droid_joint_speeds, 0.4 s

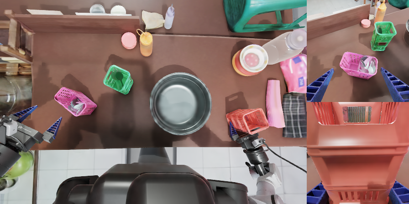R joints 21 -51 6 -49 0 -79 -50, 226 -476 29, 91 40 -8, 40 -92 1, 93. L joints 65 51 70 -131 126 53 136, 247 406 265, 75 -33 -58, -41 -91 -1, 103. Camera 266 13 863, 6 -2 -100, 2 -100 2

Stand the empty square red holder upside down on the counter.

[0.55, -0.20, -0.16, -0.87, -0.38, 0.40, 0.56, 0.49, 0.00, 0.00, 0.00, 0.00, 0.00, 0.00, 0.00, 0.00]
